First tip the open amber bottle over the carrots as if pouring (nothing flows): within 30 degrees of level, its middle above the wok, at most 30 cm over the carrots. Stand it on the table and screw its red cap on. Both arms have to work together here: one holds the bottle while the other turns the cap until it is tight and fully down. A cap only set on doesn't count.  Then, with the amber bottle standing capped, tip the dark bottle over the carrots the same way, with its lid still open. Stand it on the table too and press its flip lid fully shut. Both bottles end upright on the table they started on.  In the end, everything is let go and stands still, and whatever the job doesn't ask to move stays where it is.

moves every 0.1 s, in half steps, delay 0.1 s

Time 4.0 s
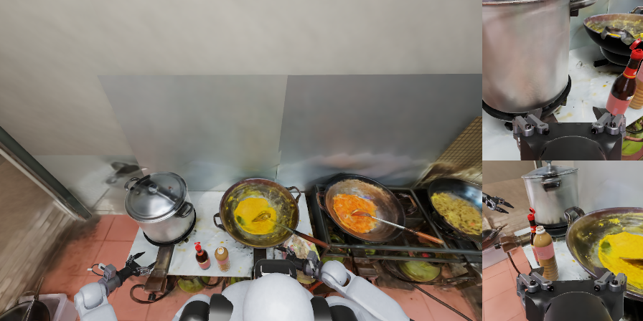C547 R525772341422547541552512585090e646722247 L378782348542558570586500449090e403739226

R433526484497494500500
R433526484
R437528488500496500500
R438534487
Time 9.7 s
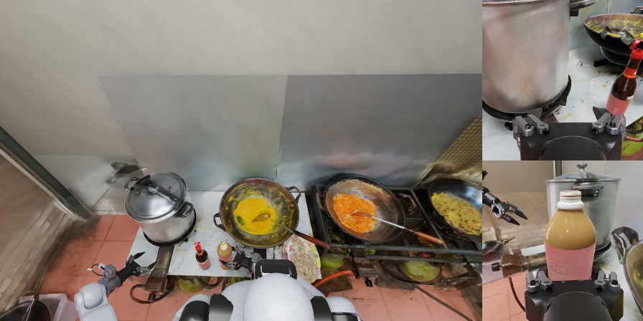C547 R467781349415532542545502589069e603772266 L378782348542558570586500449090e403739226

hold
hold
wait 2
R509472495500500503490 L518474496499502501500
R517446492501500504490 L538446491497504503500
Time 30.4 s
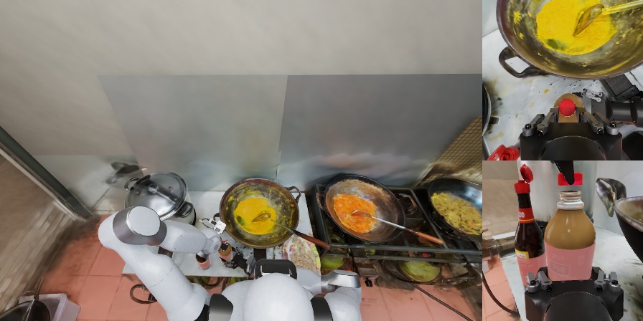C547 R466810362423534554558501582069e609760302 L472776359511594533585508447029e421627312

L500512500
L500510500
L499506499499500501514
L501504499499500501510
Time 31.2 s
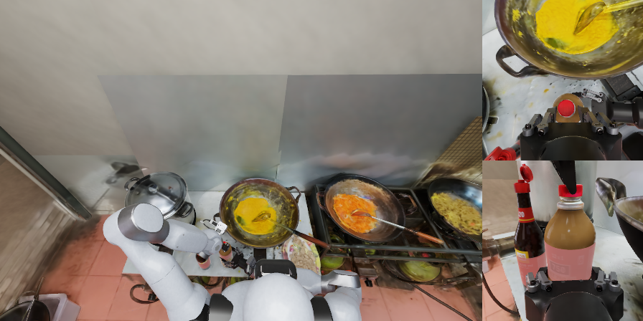C547 R466810362423535554558501581069e609760302 L472778359511594533585509448038e422628315

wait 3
L500500500494498503500
L500500500489494503500
L501498507482490504500
L500498506476486506500
L503496511477486508500
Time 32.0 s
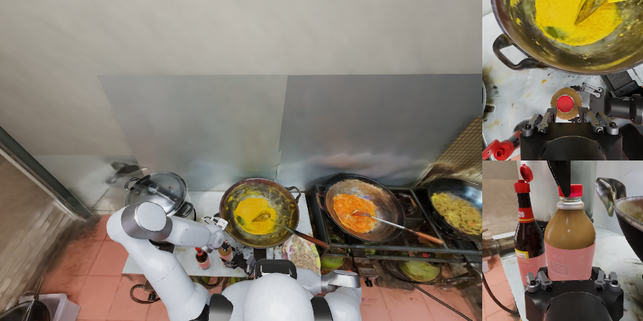C547 R466810362423535554558501581069e609760302 L471778357505598520588505453038e426628317

L505496511476488506500
L504496510476486506500
L502496514476486506500
L503498511487492504500
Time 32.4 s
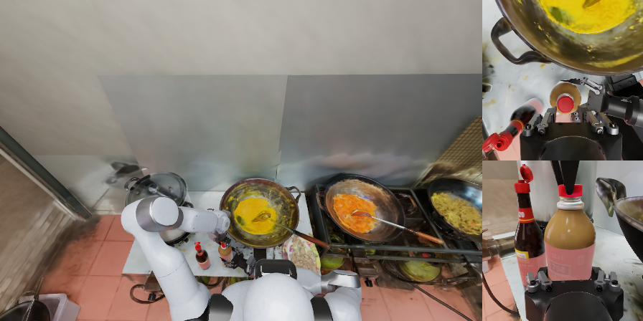C547 R466810362423535554558501581069e609760302 L471778357499600501592501462038e433627321

L502500514
L501500501
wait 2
L503500503
L503500503
L503500503500500500461
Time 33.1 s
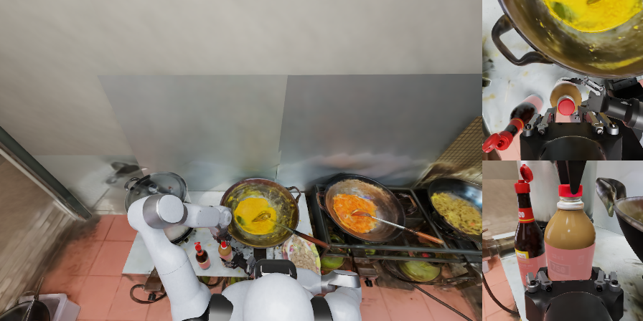C547 R466810362423535554558501581069e609760302 L472778358499600500593501463038e435628322

L501500501500500500461
L503500500500500500472
L503500500500500500472
L503500500499500499472
L501504499499508499490
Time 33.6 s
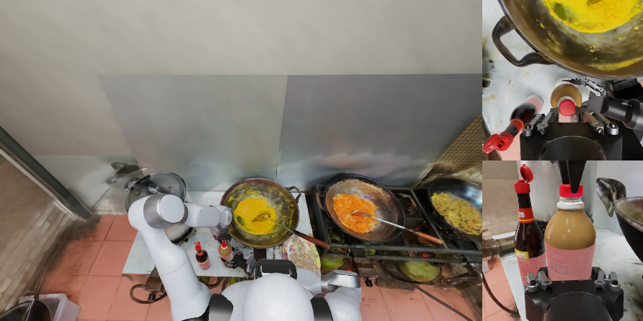C547 R466810362423534554558501581069e609760302 L472778359498600500593502463029e435628323

L501506499500516500490
L501508499500528500490e510500504
L501510499500536500490e514500506
L499508499500546500490
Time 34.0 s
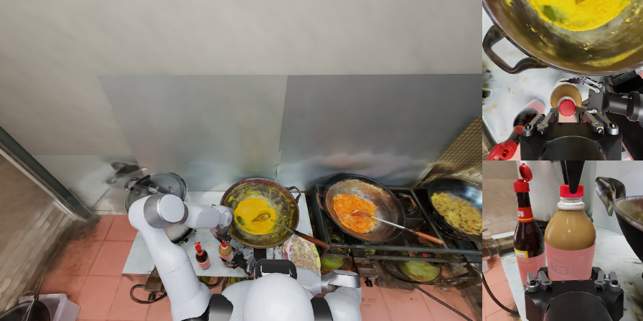C547 R466810362424535554558501581069e609760302 L472778359498600501584502446029e435628323

L500508497499556499490
L502506496499566499490e513496502
L502504496499572499490e533486499
L500502497499574501490
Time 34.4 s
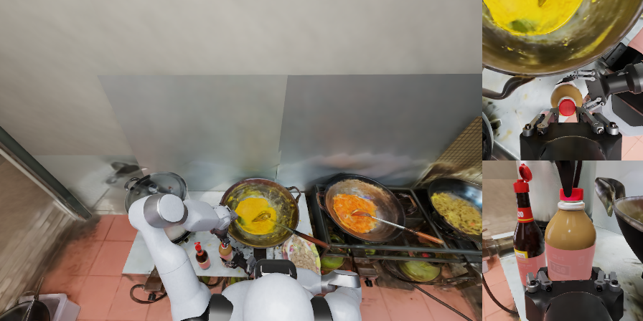C547 R466810362423535554558501581069e609760302 L472779359499600501549502413029e436628323

L500502497499572501490
L500502497500574500490
L500502497499574499490
L500502497499574499490
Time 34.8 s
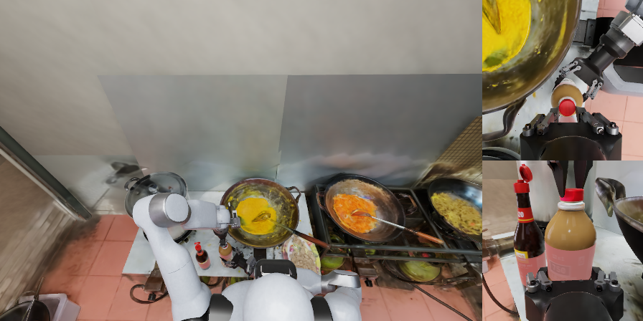C547 R466810362423535554558501581069e609760302 L472779359500600501496501400029e439627323

L500502497500574500490
L500502497500574500490e479508501
L500502497500574500490e467514501
L503502497499574499490
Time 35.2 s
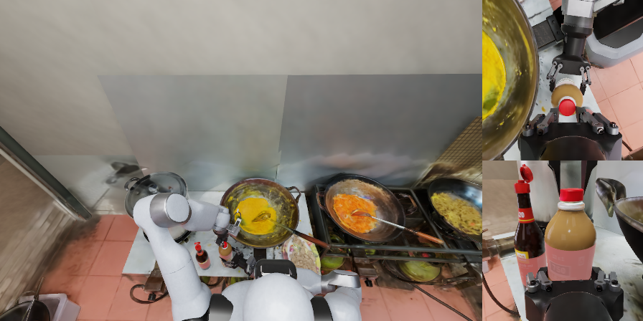C547 R466810362423534554558501582069e609760302 L471779359500600501444501417029e438627323

L503502497500574500490
L501502499500574500490e483508502
L500500500500500500490
L500500500500500500490
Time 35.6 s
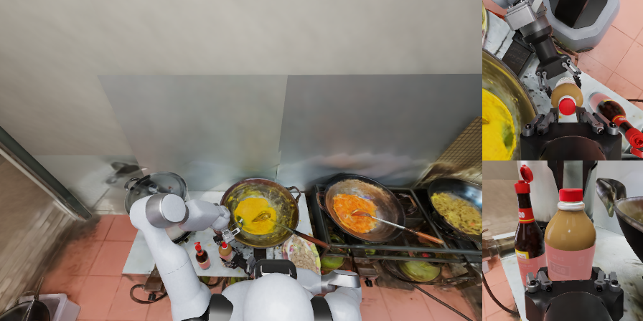C547 R466810362423534554558501582069e609760302 L471779359500600501417501444029e436628323

L500500500500520500490
L500500500500510500490
hold
Le510496499
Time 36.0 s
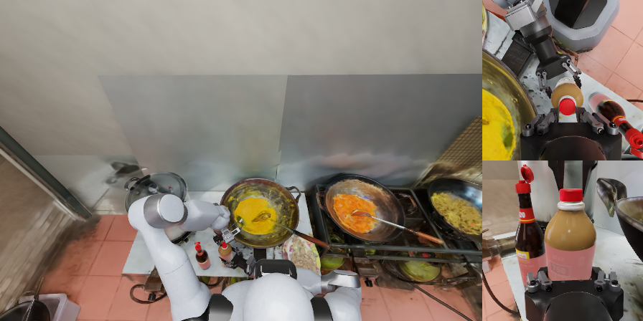C547 R466810362423534554558501582069e609760302 L471779359500600501415501448028e435628323

L500500500500508500490
L500502500500516500490
L500502500500524500490e484508501
L500500500500500500490
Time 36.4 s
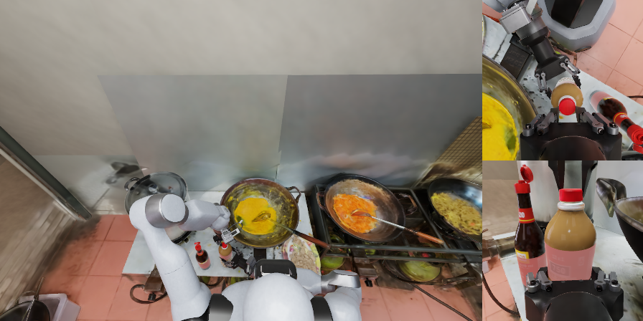C547 R466810362423534554558501581069e609760302 L471779359500600501410501457028e436628323

L500500500500500500490
L500500500500506500490
hold
hold
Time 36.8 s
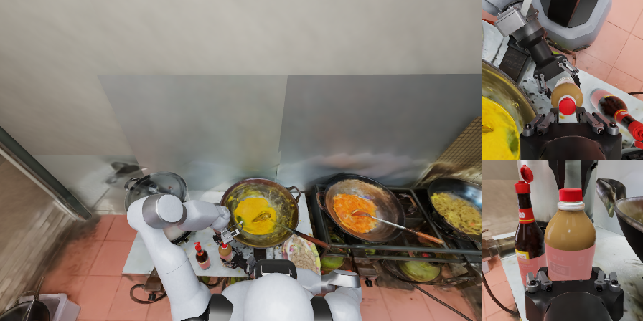C547 R466810362423534554558501582069e609760302 L471779359500600501410501457028e434629323

hold
L500500500500500500517
L500500500500500500517
L500500500500500500515
L499500501500500500505
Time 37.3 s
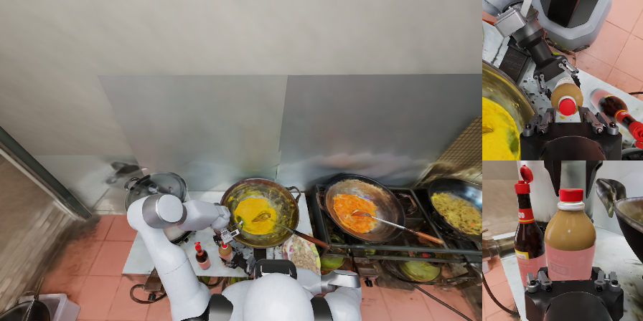C547 R466810362423534554558501581069e609760302 L471779359500600501410501457043e434629323

hold
hold
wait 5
R500502500500500500522 L500500500500500500511
R500502500500500500522 L500500500500500500511
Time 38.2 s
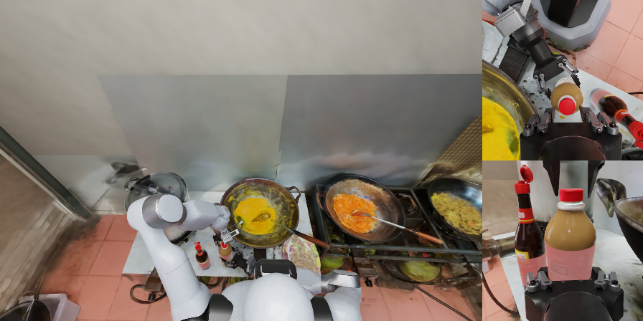C547 R466810362423534554558501582069e609760302 L471779359500600501410501457045e434629323

R500500500500500500519 L500500500500500500508
R500502500500500500507
hold
hold
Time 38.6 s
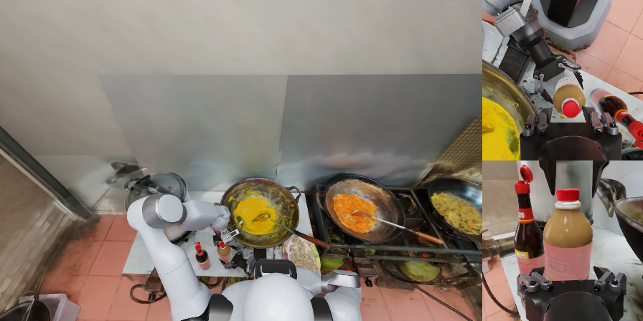C547 R466810362423534554558501581089e609760302 L471779359500600501410501457054e434629323

hold
hold
hold
R523490484 L500472500
R546480467 L500444500
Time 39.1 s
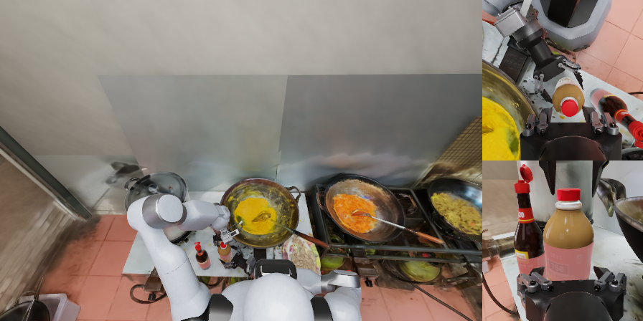C547 R467809361423534554558501582089e611759301 L471777359500600501410500457054e434628322

R556474458 L503456503503464500500
R552470456 L504484502503428500500
R531450465e539484466 L499500496500430500500e479510501
R511434473e526490472 L500500497500442500500e472514502
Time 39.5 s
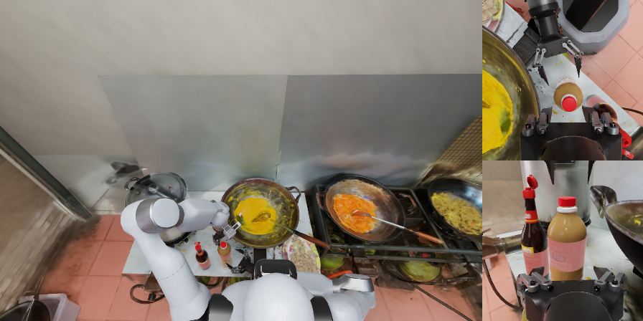C547 R477805353424535554558501581089e620755296 L471772360499600502432501426054e432625318

R499418479500498503500 L504502496499446499500
R502446487 L504500496499468499500
R506444497 L503500500501466499500
R514436500 L503500500501452499500
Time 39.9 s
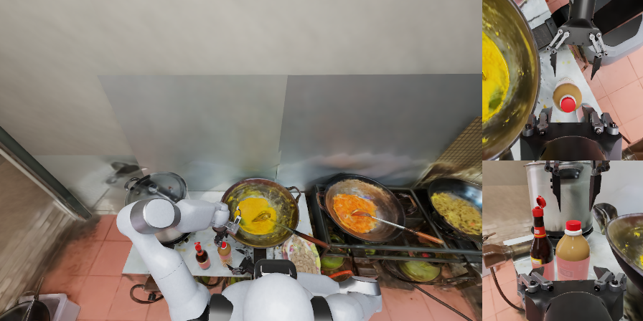C547 R477793350423535553557502582089e624753294 L471772360499600502459502409054e429627318

R516418502e520488486 L503500497500448500500
R510444502e510496485 L503500497500468500500
R513446505499502501500 L501500499500466500500
R521440508 L500500497499452499500
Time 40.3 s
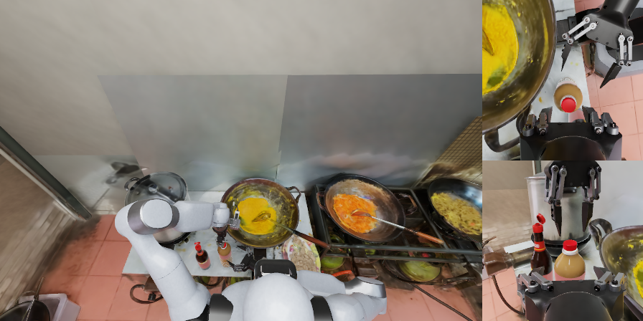C547 R480782350423536553557502582089e627750292 L471772360499600502489502401054e428628318

R524420513501504501500 L503500497499446499500e517490500
R515446510 L503500500500466500500e540478498
R517448512 L489490494504488499500
R525442520500504500500 L485482484504492493500
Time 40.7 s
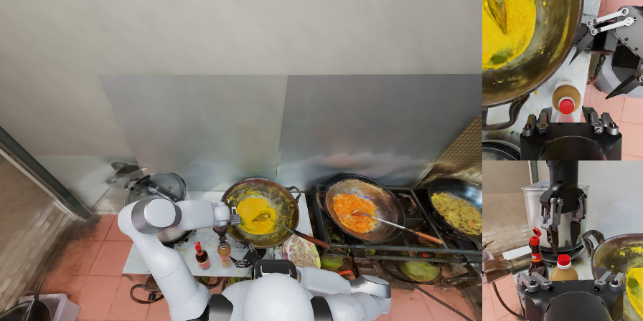C547 R484771352424536554559503581089e629747293 L471771359499600503514503401054e430626317

R528424526503506500500e514484498 L485478476502490490500e500468450
R517448515e509490497 L491484484502494493500e528464465
R521452519503504500500 L479484484503492494500
R528448526 L477480475506488489500
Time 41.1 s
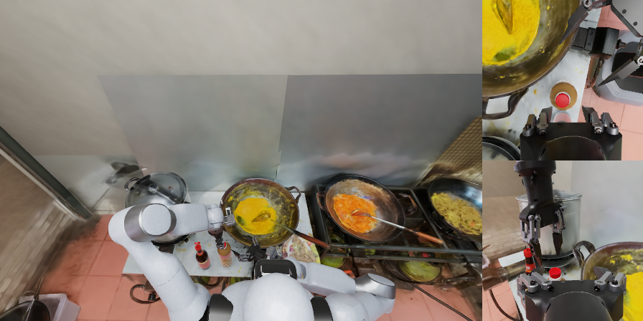C547 R488760356426536557561502579089e632744293 L468768356505600505520503402054e428621308

R532430533504506502500 L474476470506486486500
R522452523 L484484477503492492500e487484452
R522458523503504500500 L479486478505490487500e482488446
R529452533501506499500e518460522 L468484472507484485500
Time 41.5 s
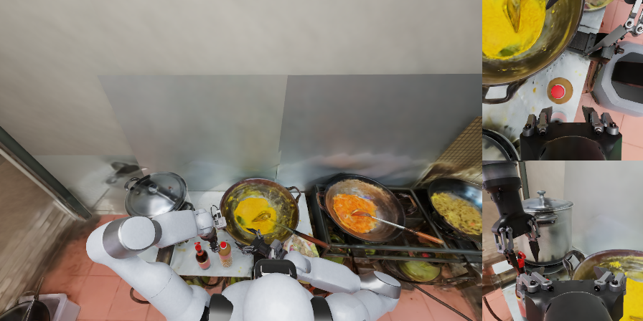C547 R492751361427535559563502577089e634741294 L465765352513599509527505404054e422620298

R529446539503506500500e518456525 L467486471507484485500
R525454537503504500500 L464486471509482480500
R526462539501506499500 L454486469512476475500
R527470546503508497500 L449492466513472473500
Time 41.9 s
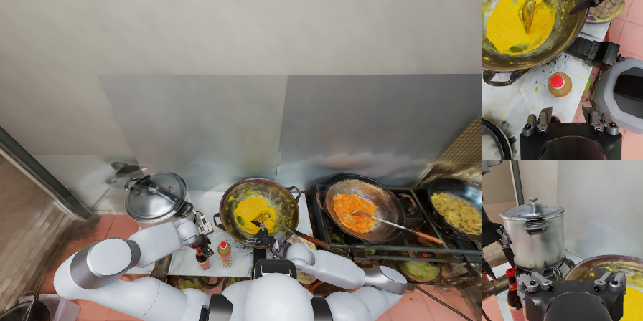C547 R498742369430535562567502575089e636734298 L456761346526595519541507409054e412622279

R523476544504508499500e508470520 L450498468513472473500
R513490529e511466517 L450504473513472473500e475524410
R508498512 L448508477513472473500e481524427
R504502502 L449514485515472475500
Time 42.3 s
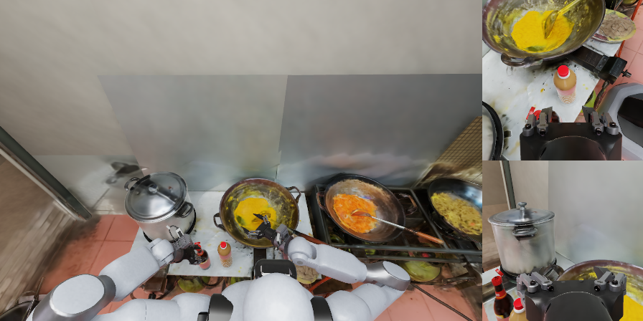C547 R500739374432534565569500572089e638730301 L447761341538586534558507419054e405626261

L448520489515470475500
Re507478510 L452528493515470475500
Re508474512 L452536499515472478500
L460540505516474479500
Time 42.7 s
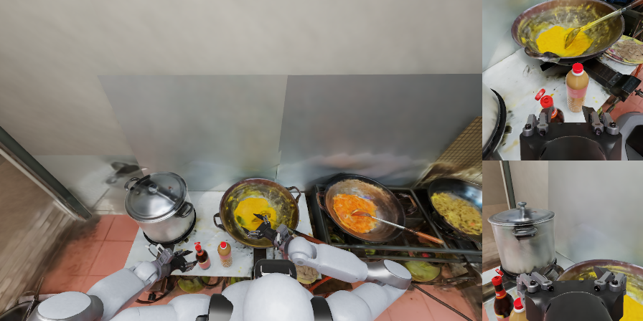C547 R501739375432534565569500572089e638728301 L437766341544573552573504432054e399633256

L469540508513478482500
L479534507509484486500
Re504478510 L486528511509488492500
Re505476511 L493522513507490493500
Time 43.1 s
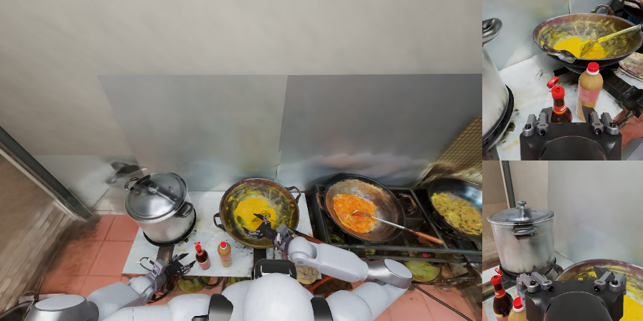C547 R501739375432534565569501572089e639726302 L433773343543564564582502442054e391642258

L497518511506494494500
L496514510504496496500
L496512507503496497500e486526488
L497510506504496499500e489524486
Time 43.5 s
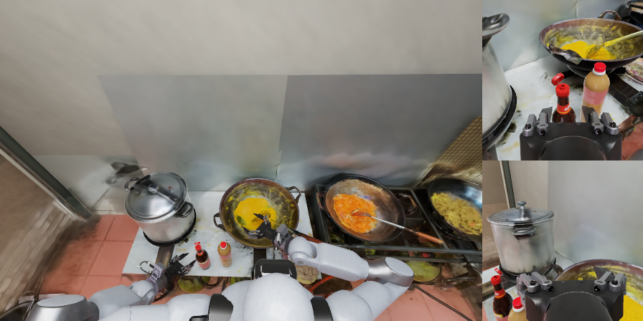C547 R501739375432534565569500572089e639724303 L432776345543560567584501445054e387648259

Re503482509 L497508508504496499500
Re503480509 L498508507503496497500
L497508508503496497500
L498504504
